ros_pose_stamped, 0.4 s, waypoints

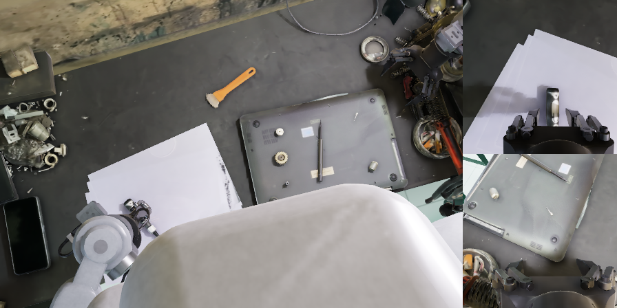R 342 -464 56, -16 37 -92, 92 39 0, 88. L 214 172 22, 24 -3 -97, 48 -86 15, 45. Camera 104 -20 1125, 17 -4 -98, -25 -97 0
right_pose: {position: {x: 0.3422, y: -0.4639, z: 0.0564}, orientation: {x: -0.541, y: -0.816, z: -0.113, w: 0.171}}
right_gripper: {position: 0.0883}
left_pose: {position: {x: 0.2141, y: 0.1715, z: 0.0217}, orientation: {x: 0.959, y: 0.257, z: 0.114, w: 0.047}}
left_gripper: {position: 0.0448}

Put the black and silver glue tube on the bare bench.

right_pose: {position: {x: 0.3423, y: -0.4641, z: 0.0565}, orientation: {x: -0.541, y: -0.816, z: -0.113, w: 0.171}}
right_gripper: {position: 0.0890}
left_pose: {position: {x: 0.2139, y: 0.1705, z: 0.0209}, orientation: {x: 0.960, y: 0.252, z: 0.113, w: 0.048}}
left_gripper: {position: 0.0119}
